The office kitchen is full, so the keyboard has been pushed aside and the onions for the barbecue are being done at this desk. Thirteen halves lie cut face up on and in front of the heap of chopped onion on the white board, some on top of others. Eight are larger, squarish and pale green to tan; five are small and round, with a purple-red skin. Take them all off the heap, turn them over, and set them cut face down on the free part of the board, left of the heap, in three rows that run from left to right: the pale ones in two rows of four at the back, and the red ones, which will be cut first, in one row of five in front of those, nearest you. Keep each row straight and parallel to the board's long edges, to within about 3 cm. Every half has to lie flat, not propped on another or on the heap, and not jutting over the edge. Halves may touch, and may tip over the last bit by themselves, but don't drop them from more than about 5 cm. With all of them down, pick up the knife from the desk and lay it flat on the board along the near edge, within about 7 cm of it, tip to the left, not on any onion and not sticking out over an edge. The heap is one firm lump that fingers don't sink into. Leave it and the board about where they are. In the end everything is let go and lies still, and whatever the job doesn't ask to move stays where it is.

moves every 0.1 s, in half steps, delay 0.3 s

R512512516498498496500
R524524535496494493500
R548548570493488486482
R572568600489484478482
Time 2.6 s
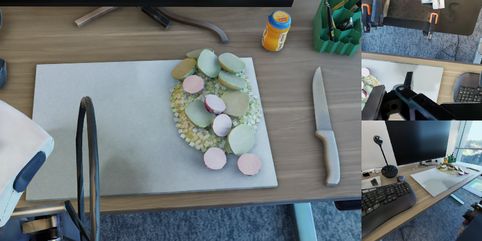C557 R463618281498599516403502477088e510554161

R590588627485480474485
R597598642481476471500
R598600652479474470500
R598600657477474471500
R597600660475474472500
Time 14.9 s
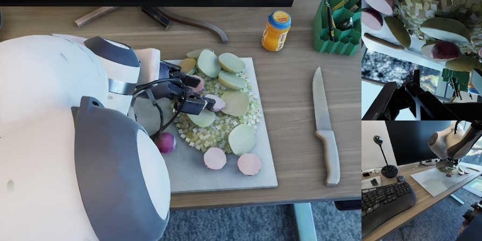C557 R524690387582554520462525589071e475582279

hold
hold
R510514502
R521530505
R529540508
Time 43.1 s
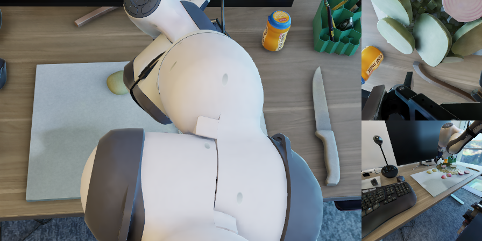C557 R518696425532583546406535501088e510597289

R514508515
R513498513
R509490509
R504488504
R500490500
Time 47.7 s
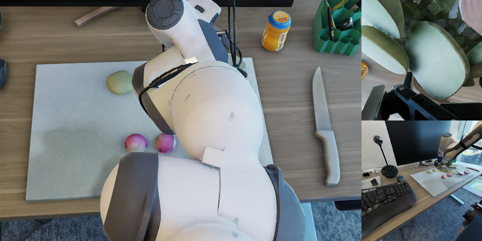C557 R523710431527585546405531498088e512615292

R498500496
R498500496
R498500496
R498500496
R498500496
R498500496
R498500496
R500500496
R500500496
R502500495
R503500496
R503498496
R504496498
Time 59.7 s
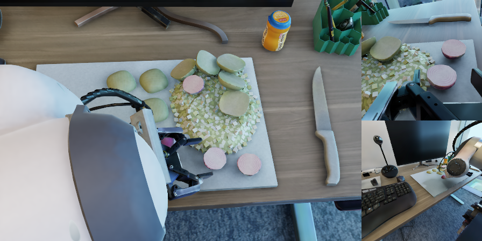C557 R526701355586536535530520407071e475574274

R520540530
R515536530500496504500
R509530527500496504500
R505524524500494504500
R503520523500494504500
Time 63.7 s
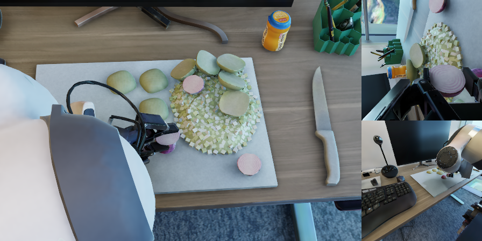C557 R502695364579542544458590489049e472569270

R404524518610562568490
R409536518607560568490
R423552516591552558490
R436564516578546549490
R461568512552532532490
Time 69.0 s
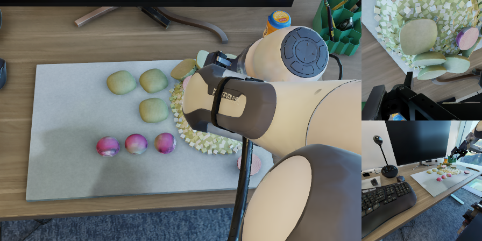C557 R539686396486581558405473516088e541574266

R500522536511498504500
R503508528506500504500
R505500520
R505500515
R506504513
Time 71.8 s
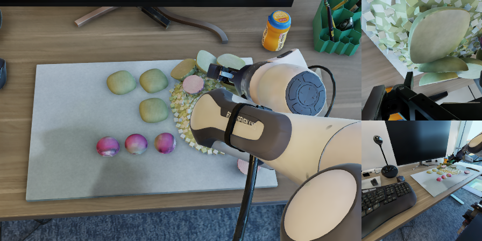C557 R538699406482573565405471507088e550594272

R502516513
R501516511
R500516509
R499518507
R499516507502500499460
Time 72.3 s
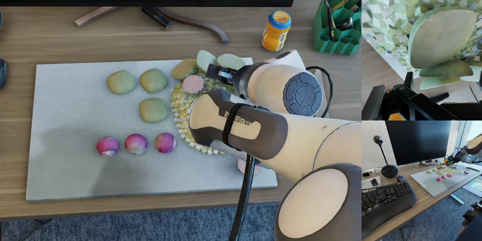C557 R538701407482573566405471507088e549596273

R499510507502500499460
R502504504502500499460
R504498503502500499460
R495482494502500499460
R488470484502500499460
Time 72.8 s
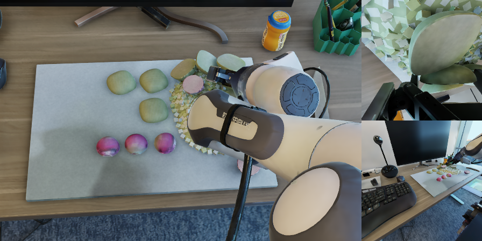C557 R538703408483573566404471507066e549597274

R463444471495494494460
R443420457489488487490
R408406450472468467490
R384402441455450451490
R372412445448428436490
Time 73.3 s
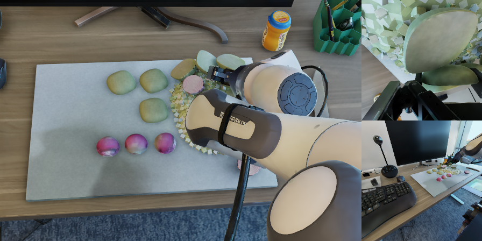C557 R535700408482573566404473504066e545593274

R376420452451414428490
R388442464458402425490
R401466475465394426490
R407488488473390427490
R408500499478386428490
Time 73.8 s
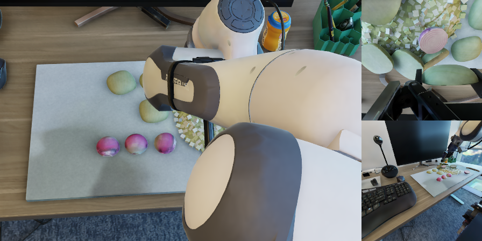C557 R509686404489592537407504462066e528578276

R410508507483386426490
R409514514489388423490
R410522518493392419490
R414526520496398415490
R419530520498408410490
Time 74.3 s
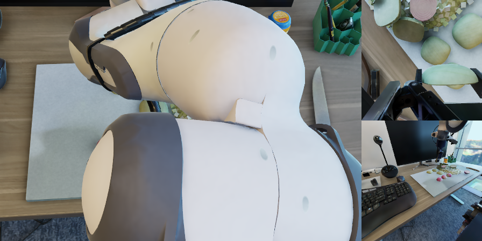C557 R488684403514595526465529411066e510577280

R421532521499416404490
R430538521503428403490
R435544521503440403490
R447550519504456413490
R459556520505468424490
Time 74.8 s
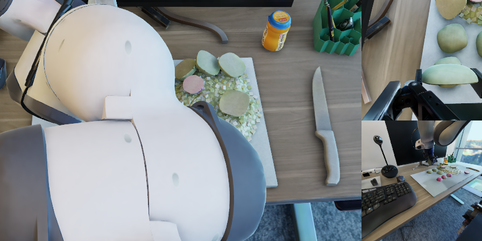C557 R471688407545577545540528412066e490584283

R476558519505480442490
R489560519503488456490
R503560514501494470490
R508558512500496478490
R512554507500498487490
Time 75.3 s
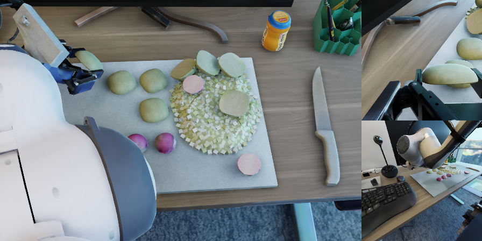C557 R461696409563549560566506425066e472597284

R513552503498500492490
R513546500497502495490
R514540497
R513532496
R513524494
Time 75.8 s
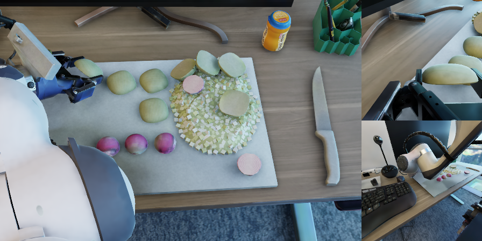C557 R460704411565543563569501427066e467608285

R512520492
R512516492
R511516490
R513516489
R511516490
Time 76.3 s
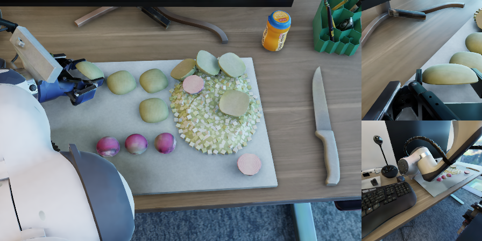C557 R460706412566542563569501427066e467611285

R507514492
R504508496
R503504496
hold
hold
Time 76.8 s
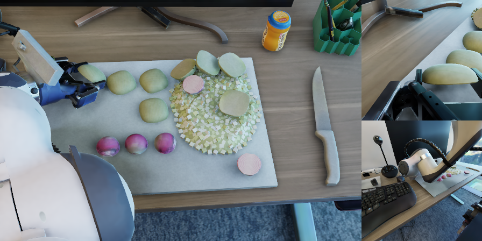C557 R462708410567542562568499427066e467612285

hold
hold
hold
R500496500
R500496500
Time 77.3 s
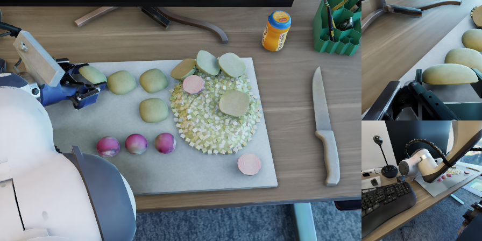C557 R462708410567542561568499426066e468612285

R500496500500500500523
R500496500500500500523
R500496500500500500523
R499496498500500500516
R502478495500500500506
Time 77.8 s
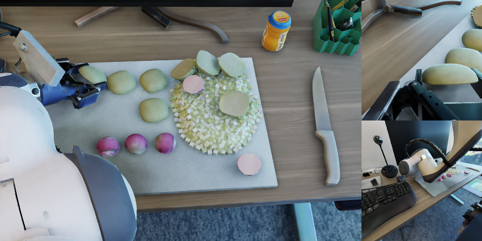C557 R462708410567542561568500426073e468612285

R502460490498502501500
R539440489498508505500
R576428487496514511500
R628436488495522518500
R664450488494528523500
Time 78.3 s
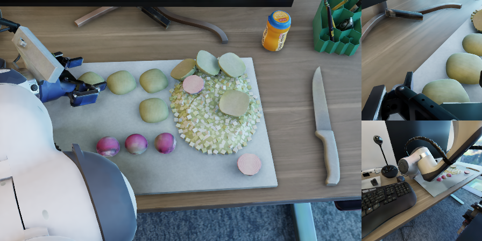C557 R462703411567542561567500426088e470609285

R678470490493530526500
R679484492494532528500
R674496492493530526500
R668500497495530525500
R661506501496530524500
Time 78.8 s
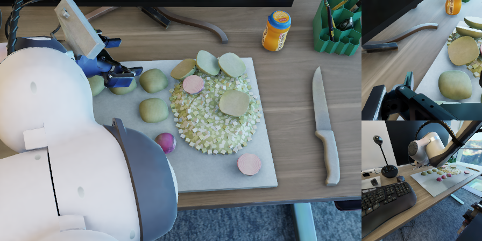C557 R491691413573548549553505416088e480597287

R657508505497528521500
R636510513498524519500
R616514518500522518500
R584526521501516515500
R559538524502512513500
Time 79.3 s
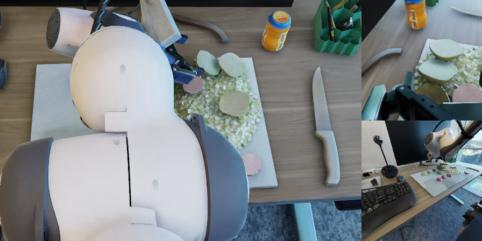C557 R525690412575558532535507406088e495595289

R529540522502506508500
R506536521503502505500
R494528519
R491520518
R490516516
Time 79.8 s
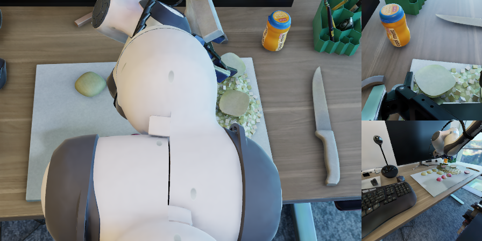C557 R539691413575561525526508404088e501598290

R492514515
R493514512
R497510508
R500506504
hold
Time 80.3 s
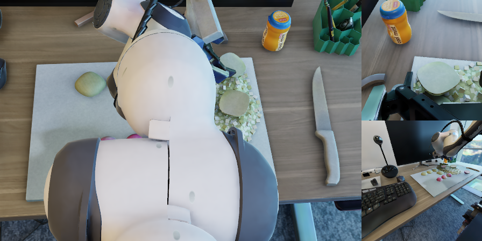C557 R537693415574562526526509404088e501601291

hold
hold
hold
hold
hold
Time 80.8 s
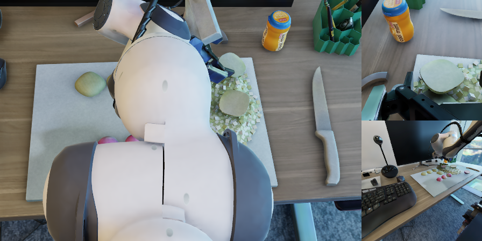C557 R537694416574562526526509404088e501603291

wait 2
R508512503500494509500
R517526507499486516500
R529538508498486519500
R536546505497490517500
R530544503497494513500
R518542505497496508500
R505538506
R500532509
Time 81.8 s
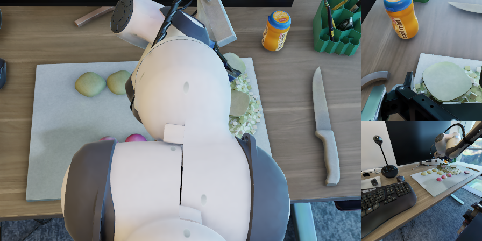C557 R543699418567567531532511406088e505603291

R498522510
R500514509
R499510507
R499506507
R500506504
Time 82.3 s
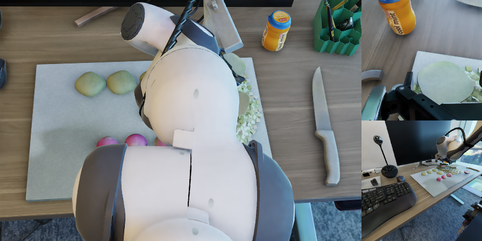C557 R544703418566568531533511406088e506606291

R500508504
R499508503501502502460
R501506502501502502460
R501504502500500500460
R502500499500500500460
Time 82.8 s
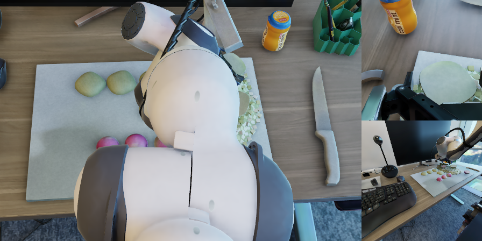C557 R543704419566569531533511406086e507607292

R502480499500500500460
R502462499500500500460
R486428498511506504460
R468396494520510508490
R421384485543524523490
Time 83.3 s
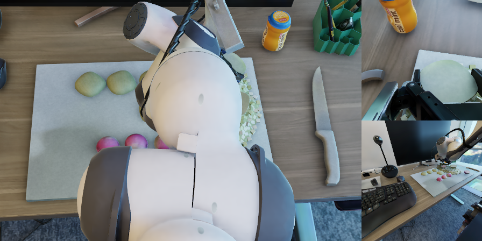C557 R544704419565569531533512406070e507606291

R379384473562534536490
R346408460573544549490
R336428447578548555490
R340450443578548559490
R354464443575548561490
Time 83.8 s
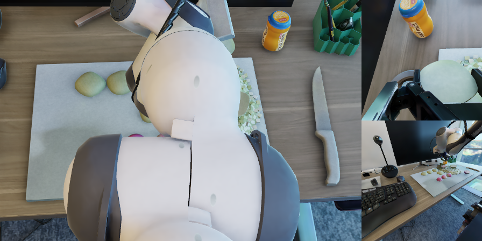C557 R528688424558569543516542411070e503596289

R405476447554536547490
R409480451552536550490
R403480457554536556490
R385484461560540566490
R376488461557538570490
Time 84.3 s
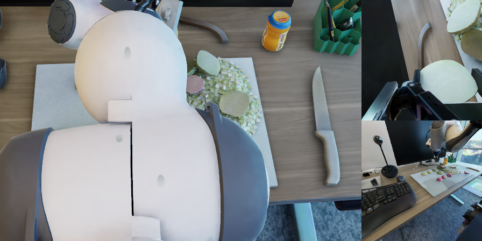C557 R499684421546566559475573437070e493584285

R409488465542530553490
R410492467540528554490
R404494469542530562490
R395502472545530569490
R420502475534524555490
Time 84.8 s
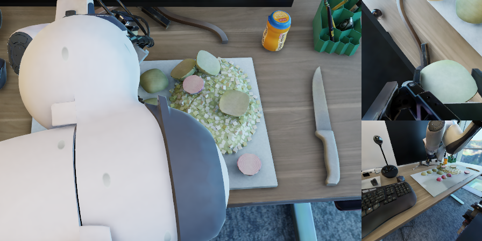C557 R476685418535562571436571470070e485582282

R413512478534524559490
R408526481535524565490
R430522485528518551490
R414534489529518559490
R418546496527518558490
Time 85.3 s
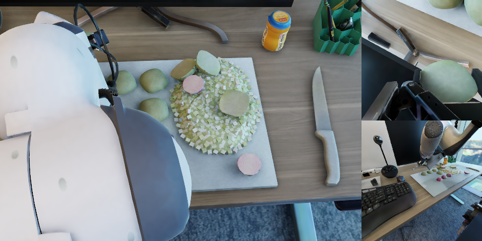C557 R456687415524556580410543496070e478584281

R420558500527518558490
R441566502522514545490
R462566505518510531490
R484554508513506518490
R495540509509502509490
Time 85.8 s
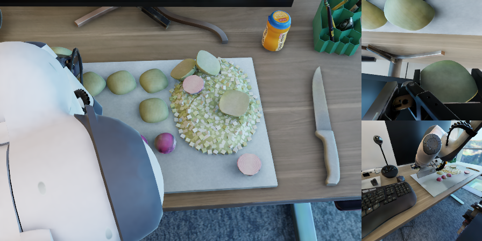C557 R440697412513551585401509510070e474590282

R503526510509500505490
R504516509507500501490
R505506506507500501490
R504500504
R504494504
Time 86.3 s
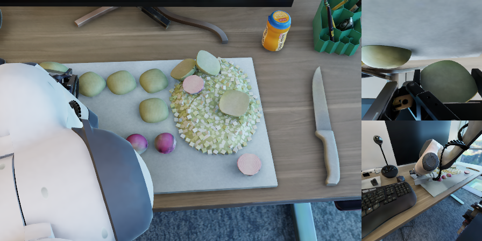C557 R438707412511549586401501513070e472598284

R505492502
R505490502
R507492501
R506494499
R505496497
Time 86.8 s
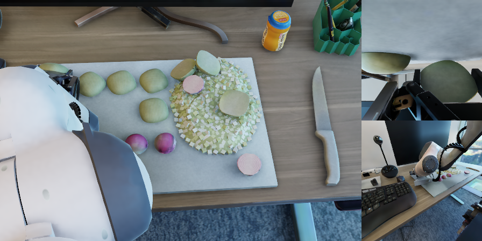C557 R438708413511548587401500513070e472600285

R504498496
R504498496
R504498494
R502498495
R503496496
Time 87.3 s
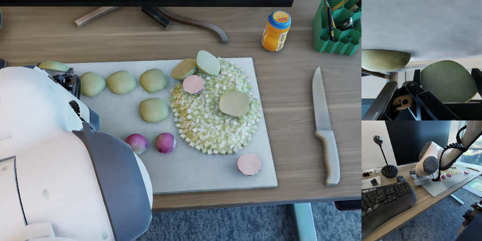C557 R438707414511547588401500513070e472600285

R501494497
R501494497
R501494497
R501494497
R499496498
hold
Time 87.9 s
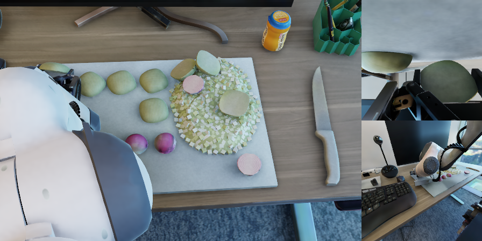C557 R438708413511547588401500513070e472600285

hold
hold
hold
hold
hold
